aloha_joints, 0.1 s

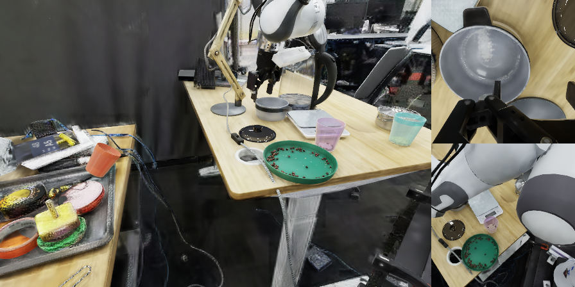R joints -11 33 1 -102 -5 145 -2, 693 -137 98, 17 -9 -98, 9 99 -8, 76. Camera 206 525 350, 65 -59 -49, -67 -74 -1
[-0.193, 0.580, 0.012, -1.775, -0.095, 2.536, -0.042, 0.85]

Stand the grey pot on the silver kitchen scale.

[-0.198, 0.637, 0.010, -1.757, -0.097, 2.575, -0.045, 0.48]
